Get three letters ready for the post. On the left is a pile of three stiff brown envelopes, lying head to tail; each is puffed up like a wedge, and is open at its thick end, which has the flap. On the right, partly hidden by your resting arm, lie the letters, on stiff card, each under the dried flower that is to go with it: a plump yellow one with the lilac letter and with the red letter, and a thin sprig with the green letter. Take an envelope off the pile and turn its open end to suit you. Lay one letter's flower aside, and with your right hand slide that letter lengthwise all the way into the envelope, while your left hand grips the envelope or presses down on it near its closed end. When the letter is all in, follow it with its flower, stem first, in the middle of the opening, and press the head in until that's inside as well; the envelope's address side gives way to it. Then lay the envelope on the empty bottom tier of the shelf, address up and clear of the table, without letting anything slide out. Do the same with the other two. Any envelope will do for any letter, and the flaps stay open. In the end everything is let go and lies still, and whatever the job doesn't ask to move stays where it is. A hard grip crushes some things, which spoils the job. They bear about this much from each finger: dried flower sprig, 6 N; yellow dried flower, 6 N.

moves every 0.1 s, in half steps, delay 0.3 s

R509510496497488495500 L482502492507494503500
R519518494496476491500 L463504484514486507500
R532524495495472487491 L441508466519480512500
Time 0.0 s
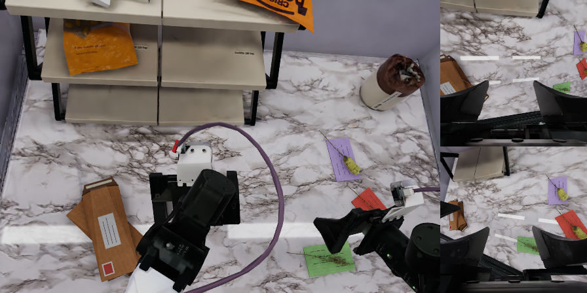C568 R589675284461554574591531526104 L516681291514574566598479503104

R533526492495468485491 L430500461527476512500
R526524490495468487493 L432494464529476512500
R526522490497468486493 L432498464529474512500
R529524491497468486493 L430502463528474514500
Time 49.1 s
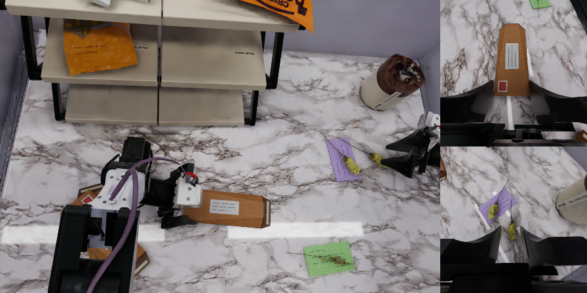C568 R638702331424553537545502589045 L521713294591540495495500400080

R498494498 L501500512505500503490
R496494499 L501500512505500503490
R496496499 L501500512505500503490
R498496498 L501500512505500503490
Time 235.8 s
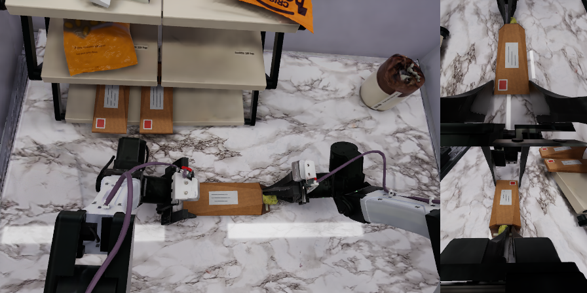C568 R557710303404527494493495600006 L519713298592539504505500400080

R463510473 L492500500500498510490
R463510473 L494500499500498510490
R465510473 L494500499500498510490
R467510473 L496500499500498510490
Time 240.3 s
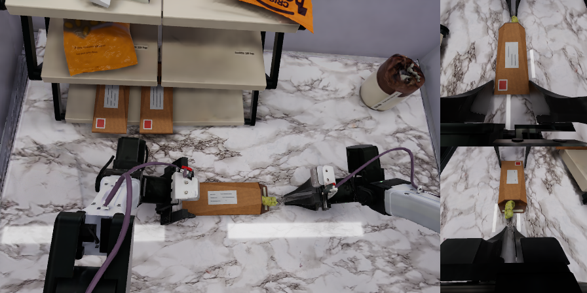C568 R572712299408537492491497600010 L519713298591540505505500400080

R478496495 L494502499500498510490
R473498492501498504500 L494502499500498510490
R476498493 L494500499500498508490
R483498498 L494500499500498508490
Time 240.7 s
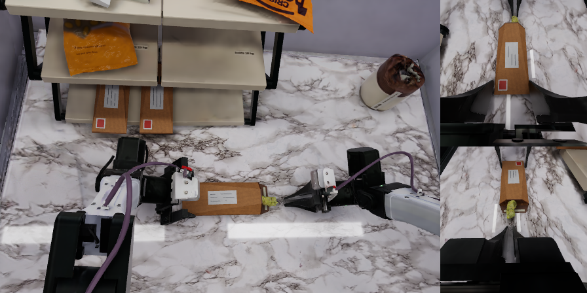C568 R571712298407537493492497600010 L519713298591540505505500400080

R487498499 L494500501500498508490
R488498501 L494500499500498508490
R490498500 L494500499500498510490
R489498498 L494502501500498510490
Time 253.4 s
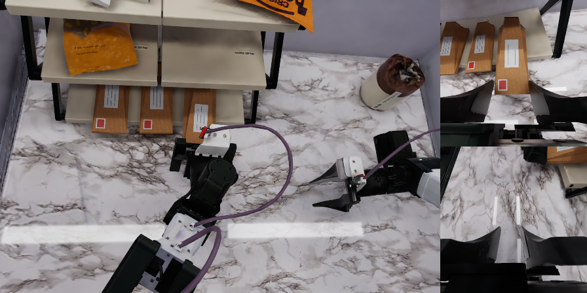C568 R584699301412547492490498599048 L516702328496536593600508502079

L507448529517496486490
L505460521514498489490
L501472512510498491490
L502480508507500496490
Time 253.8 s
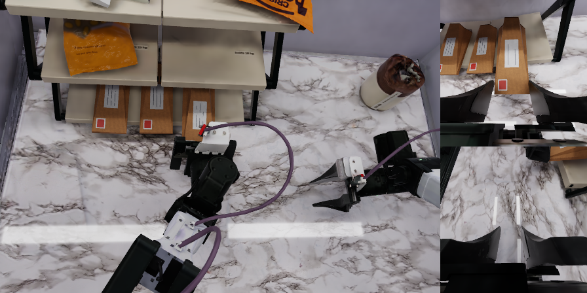C568 R584699301412547492490498599048 L517699330494533594600505504079

L501484506
L501486504
L498490502
L498494500
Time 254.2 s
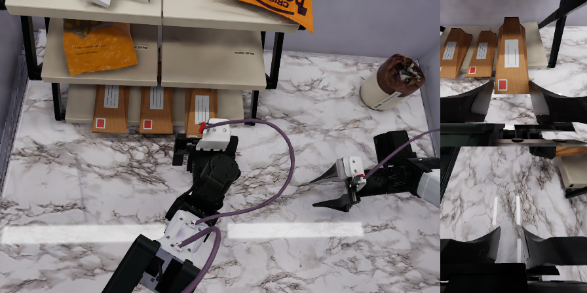C568 R584699301412547492490498599048 L518696331495530595600502505079

L498494500
L498496500
L498496500
L498496500
L500496500
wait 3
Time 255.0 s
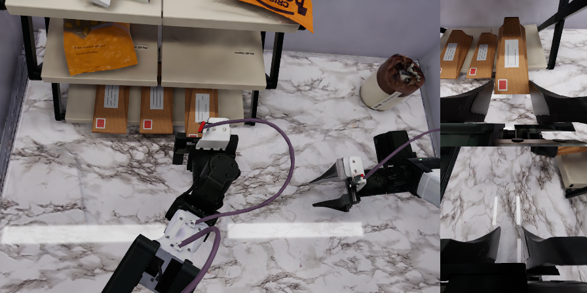C568 R584699301412547492490498599048 L517696331495529596600501505079

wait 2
L501516514492500500490
L500528529485502499490
L500530529485502499490
L498552525480502501490
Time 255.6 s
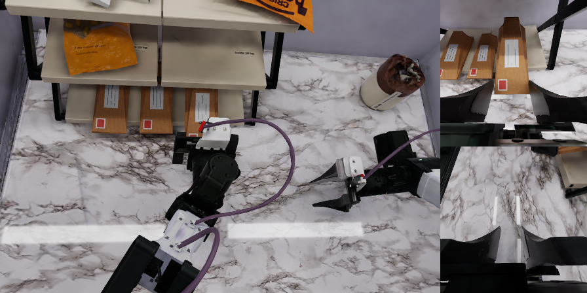C568 R584699301412547492490498599048 L517695332495528596600502505079

L499578515474504504490
L503586514472504504490
L501580514474502502490
L501568506478502501490
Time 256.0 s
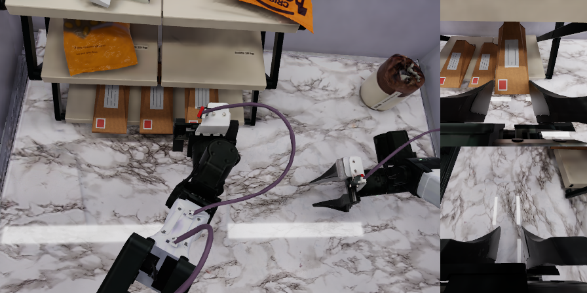C568 R584699301412547492490498599048 L517691338494528596600500506079

L502566502478502501490
L502568498478502501490
L502570498477502499490
L501572496477502499490
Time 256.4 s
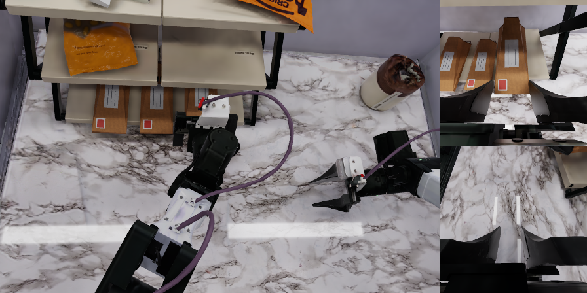C568 R584699301412547492490498599048 L517695342495533594600501505079

L501574494475500499490
L502566491479500499490
L502562491482502500490
L501556487484502500490
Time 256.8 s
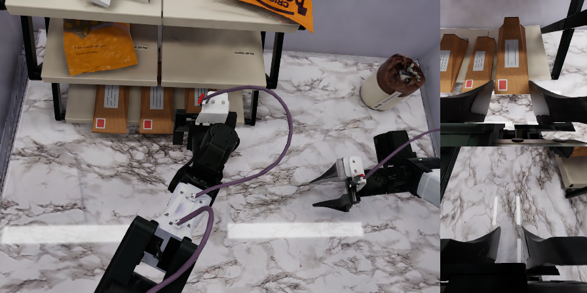C568 R584699301412547492490498599048 L517697343495537593600501505079

L502554489485502499490
L502554489486500501490
L502552489486500501490
L500548490488500501490
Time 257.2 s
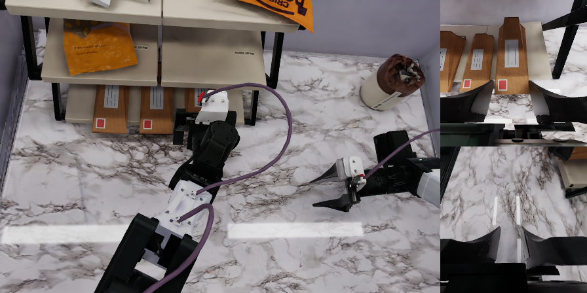C568 R584699301412547492490498599048 L517699343495539592600501505079

L500530492492500500490
L501510496
L502504498
L500504498
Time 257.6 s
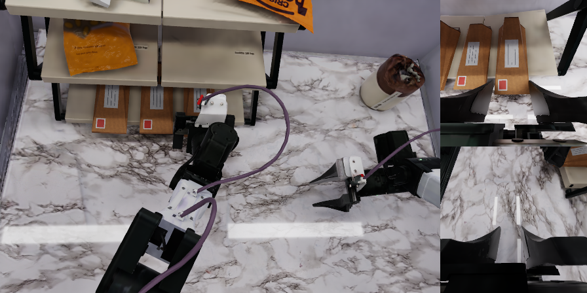C568 R584699301412547492490498599048 L517704342495544590600502505079

L500504498
L500504498
L500504498
L500504498
L500504498
L500504498
L500504498
L500504498
L500504498
L500504498
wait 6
L500502498498502500514
L500502498498502500514
L500502498498500500512
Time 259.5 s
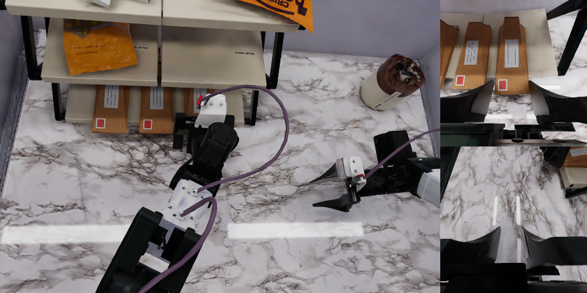C568 R584699301412547492490498599048 L517704342495544590600501505079

L498496500
L499490504
L499488504
L499488504
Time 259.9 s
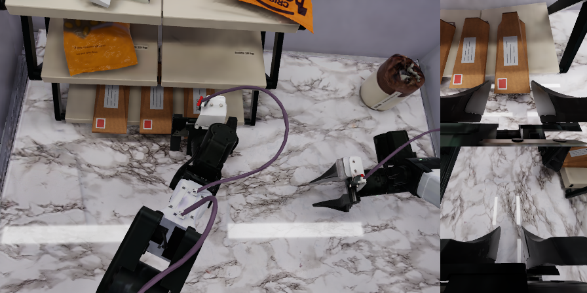C568 R584699301412547492490498599048 L517706341495546589600502504092

L497476495
L496462484504498501500
L496438464506498501500
L494412446508496500500
L496398429510496500500
L507400421510498500500
L507426424506498499500
L504452436
